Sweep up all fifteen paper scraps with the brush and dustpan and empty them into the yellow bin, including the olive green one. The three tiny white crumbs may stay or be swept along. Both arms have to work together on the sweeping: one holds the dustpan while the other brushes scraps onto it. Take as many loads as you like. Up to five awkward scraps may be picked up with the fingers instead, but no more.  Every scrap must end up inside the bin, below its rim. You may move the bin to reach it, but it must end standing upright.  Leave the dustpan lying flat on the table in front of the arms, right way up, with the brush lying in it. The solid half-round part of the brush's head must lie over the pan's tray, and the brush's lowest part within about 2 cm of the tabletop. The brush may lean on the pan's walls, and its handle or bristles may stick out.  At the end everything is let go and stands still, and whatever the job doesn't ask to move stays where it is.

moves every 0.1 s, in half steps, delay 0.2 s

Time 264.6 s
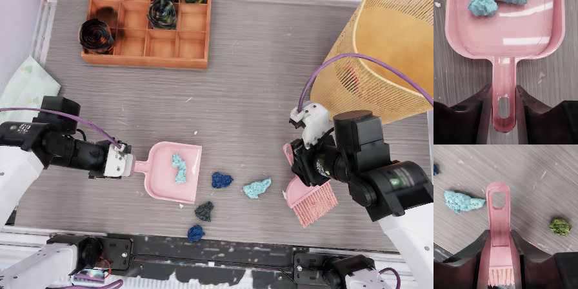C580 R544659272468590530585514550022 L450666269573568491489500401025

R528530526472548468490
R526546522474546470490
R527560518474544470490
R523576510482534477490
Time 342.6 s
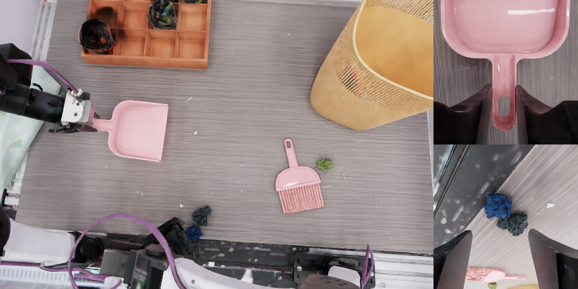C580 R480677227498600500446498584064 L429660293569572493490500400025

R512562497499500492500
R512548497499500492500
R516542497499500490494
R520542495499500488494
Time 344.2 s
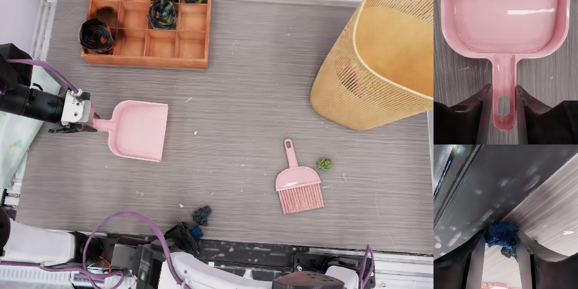C580 R482688227502600500446501584033 L429660293569572493490500400025

R496494500500500502504
R496482500
R496470500
R496442500
R494416500
R494390500
R500376498
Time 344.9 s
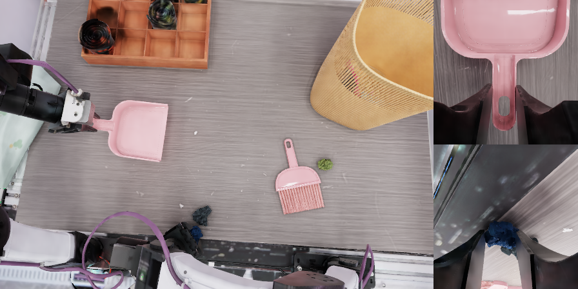C580 R482685227502600500446502584033 L429660293569572493490500400025

R508406497
R516442495
R520474495500500494500
R514488495500500494500
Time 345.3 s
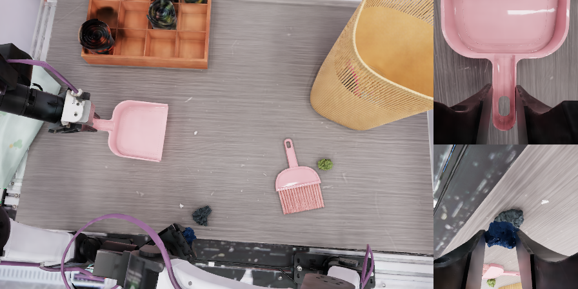C580 R480671227498600500446499584033 L429660293569572493490500400025

R508488497
R504488498
R500490498
R498490500
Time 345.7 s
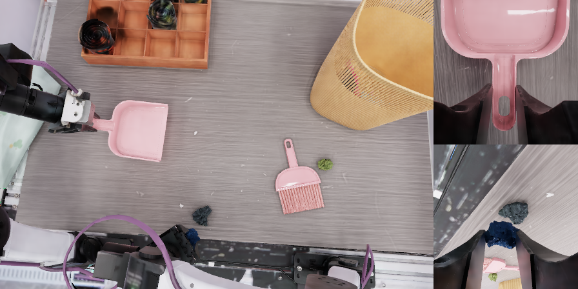C580 R482671227502600500446501584033 L429660293569572493490500400025

R496492500
R498496500
R498496500
hold
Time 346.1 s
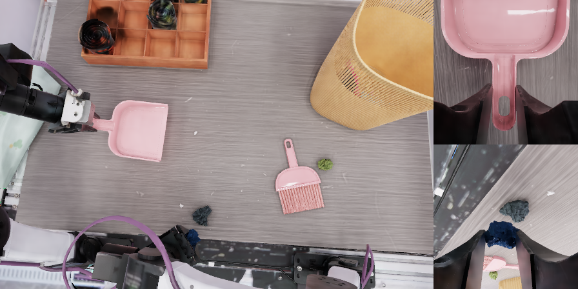C580 R482670227502600500446501584033 L429660293569572493490500400025

hold
R523474518505514508500
R547452535509528513500
R572434551513540519500
R585430562516548521500
R587440566515552519500
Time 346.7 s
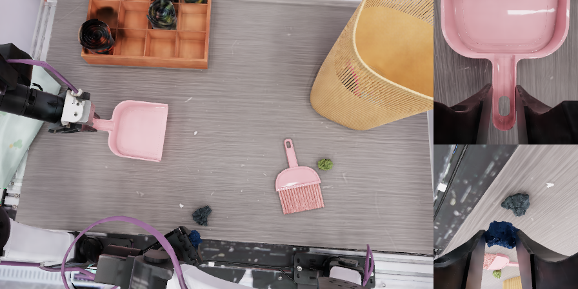C580 R486662228495600502452496588033 L429660293569572493490500400025

R583452562515552515500
R581458560515552513500
R581458560515552513500
R585458560515552513500
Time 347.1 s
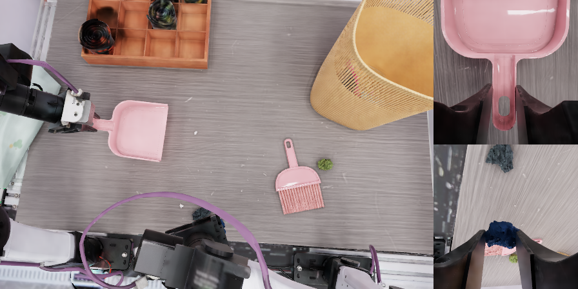C580 R498649237483598512477485596033 L429660293569572493490500400025

R586458558513552513500
R586460558513552511500
R584464556513552511500
R582468554511550509500
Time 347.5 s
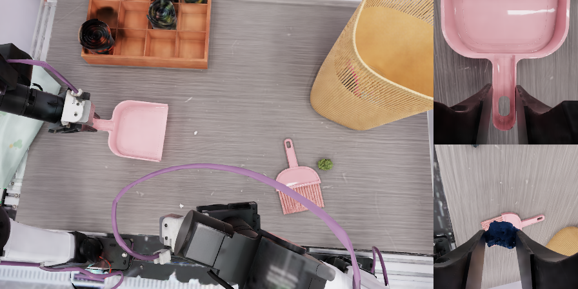C580 R510637245475594524504476597033 L429660293569572493490500400025

R578468553511550509500
R574468553511550511500
R570466555513550513500
R566460555513552515500
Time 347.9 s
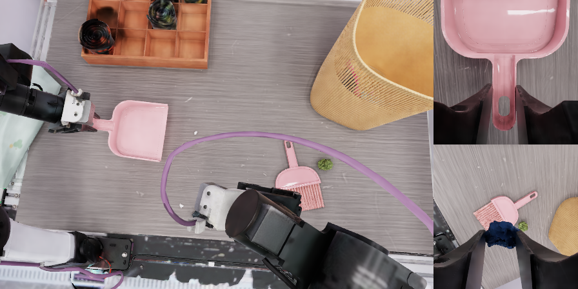C580 R523629252475590536530472591033 L429660293569572493490500400025

R564454558515552517500
R560452558515550519500
R560454558517550519500
R558456556515550519500
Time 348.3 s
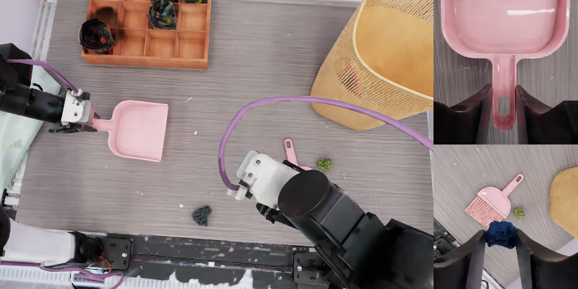C580 R534622259477585547554471579033 L429660293569572493490500400025

R556456558518550521500
R554456560518550521500
R554456560518550521500
R553454562518550523500
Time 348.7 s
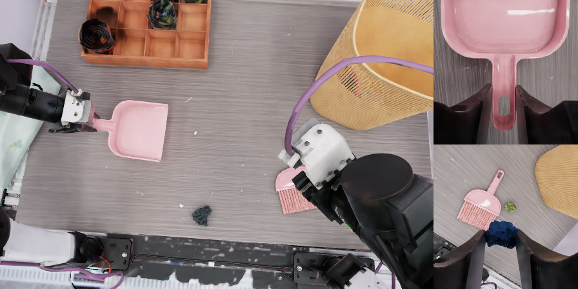C580 R544615264482579558575473561033 L429660293569572493490500400025

R551452565520550523500
R551452565520550523500
R549452567522548524500
R551452570522550524500
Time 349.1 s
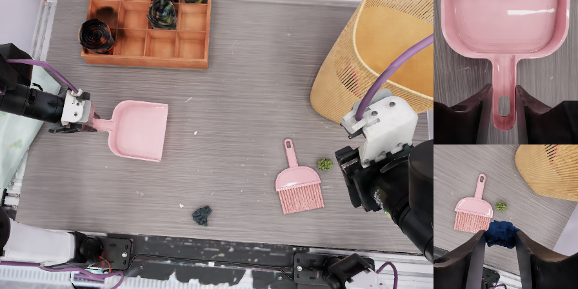C580 R554608269490574566590478538033 L429660293569572493490500400025

R551456574520550525500
R552456582520548525500
R556458588520548525500
R540470575517534519500
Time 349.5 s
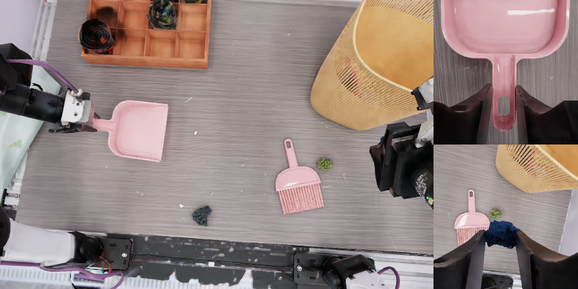C580 R564601274501568573598486512033 L429660293569572493490500400025

R538474579515528517500
R540478587515524515500
R551474599517526515500
R554484610515522511500
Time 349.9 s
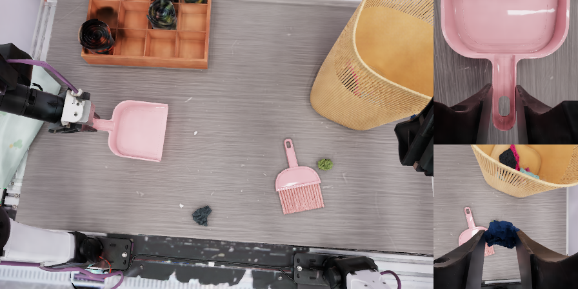C580 R571597281508565576600493495033 L429660293569572493490500400025

R548492615513514509500
R547494621513508507500
R535496600510504505500
R537500600510500501500
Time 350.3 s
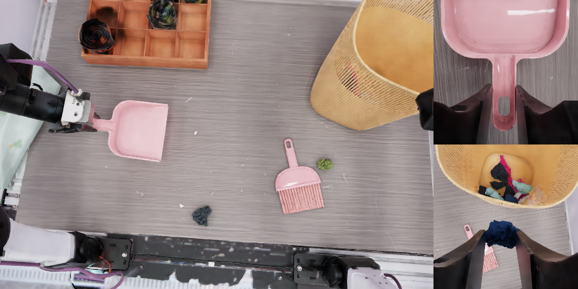C580 R579596292514563576599498483033 L429660293569572493490500400025

R535502596510498499500
R539502599510496497500
R539506595510496497500
R534512584508496495500
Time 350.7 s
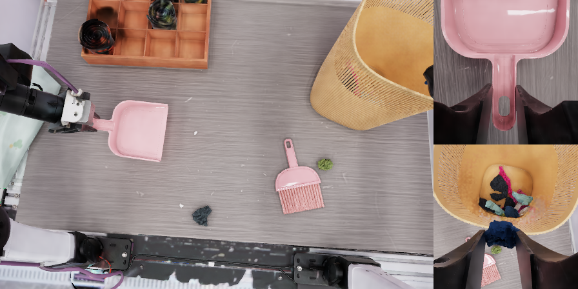C580 R583596302514563576598501481033 L429660293569572493490500400025

R529512572508496495500
R525510564510496495500
R524508560510496495500
R524510558510498495500
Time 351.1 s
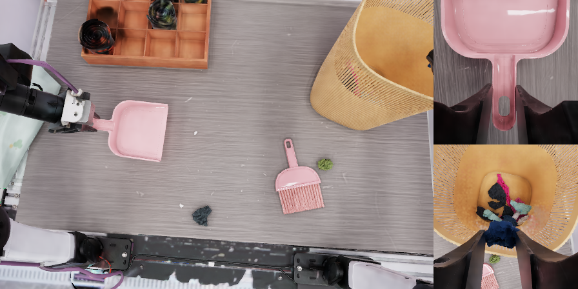C580 R586599308513564576598501482033 L429660293569572493490500400025

R524512556508498495500
R524516556506498496500
R524518556506498496500
R524516552506498496500
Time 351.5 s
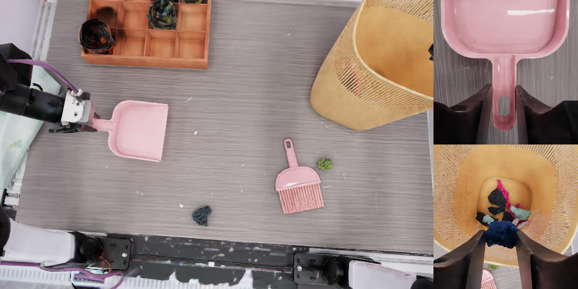C580 R587599311513562577598502482033 L429660293569572493490500400025

R521510547508498495534
R519506543508498495534
R517508539506498496527
R517508537506498496500
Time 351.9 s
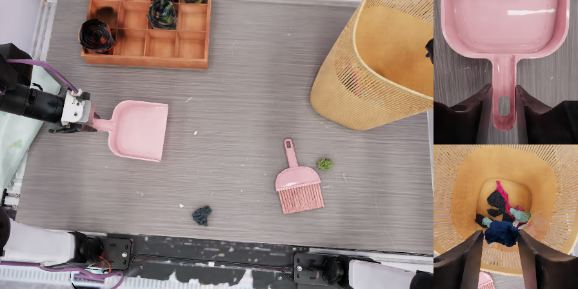C580 R588600313513562577598502482065 L429660293569572493490500400025

R517510537506498496500
R517510537506498496500
R514510533504498496500
R510510525
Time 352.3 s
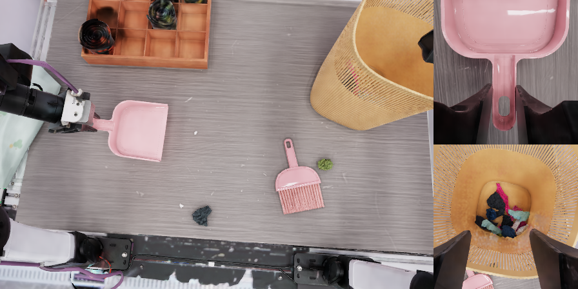C580 R589600314514561578598501482066 L429660293569572493490500400025

R505506514
R502500504
hold
R500498496
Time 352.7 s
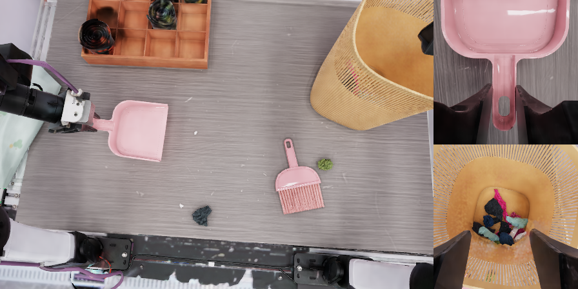C580 R590602318514560579599500483066 L429660293569572493490500400025

R498500494
R498500494
R498500494
R498500494
R498500494
R498500494
R500500496
R500500496
R500500496
R500500496
hold
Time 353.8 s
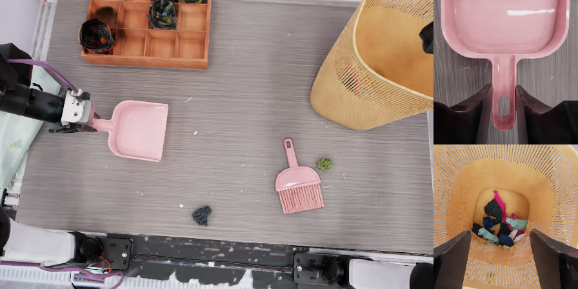C580 R591602318514560579599500483066 L429660293569572493490500400025

hold
hold
R486496471
R472496446
R460494423
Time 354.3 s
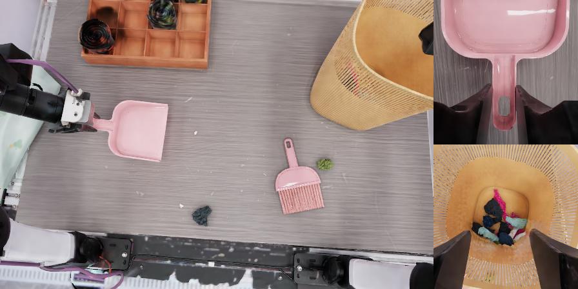C580 R590602317514561578599500483066 L429660293569572493490500400025

R468484442
R466488446
R470504448
R461522437492502501500
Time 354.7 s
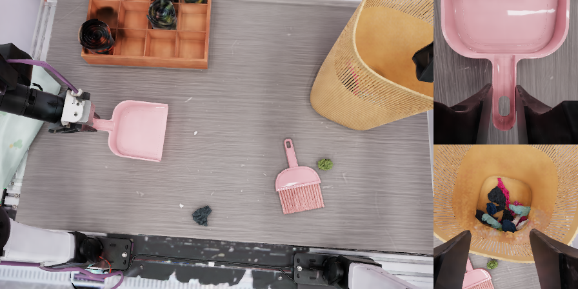C580 R585598305513559580599500484066 L429660293569572493490500400025

R471514454
R470516452492502499500
R468532450486502499500
R456552441476500500500
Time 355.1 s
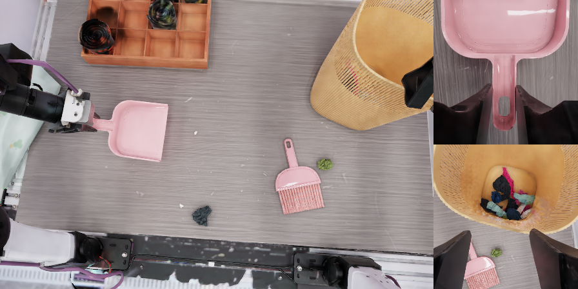C580 R580599296511559580599500485066 L429660293569572493490500400025

R454562439470498498500
R456568443466500498500
R460574447464500497500
R460584453460498497495
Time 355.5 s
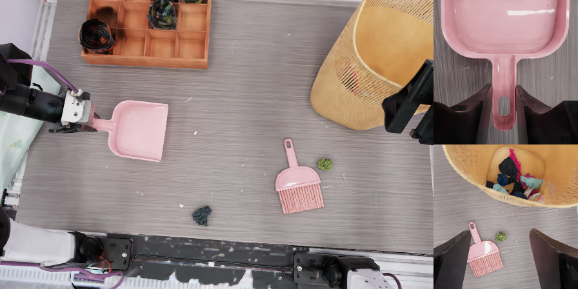C580 R571605287508567574599499490066 L429660293569572493490500400025

R461588455458498495495
R467578462462498495500
R469582466460498495500
R470588468456498495500
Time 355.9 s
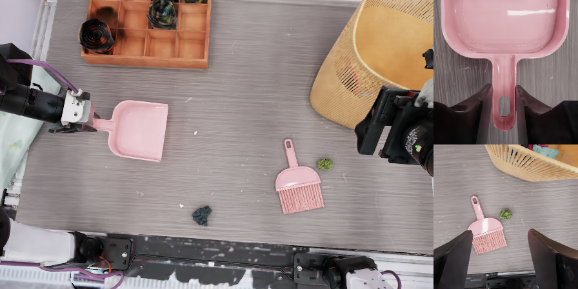C580 R564615280505579561600498495062 L429660293569572493490500400025

R474584474460498495500
R470588472456496495495
R470590470454494495495
R472578474460494497500
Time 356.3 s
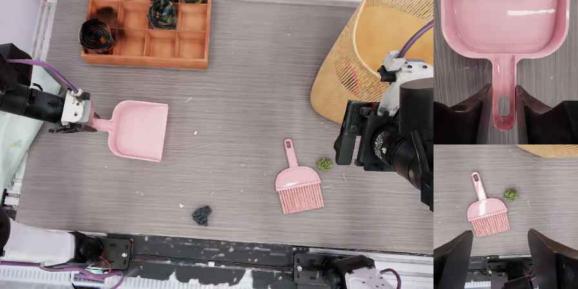C580 R560625276505588547600496498061 L429660293569572493490500400025

R470586472456492497500
R470590472454490497500
R474576476460492499500
R474586476456490499500
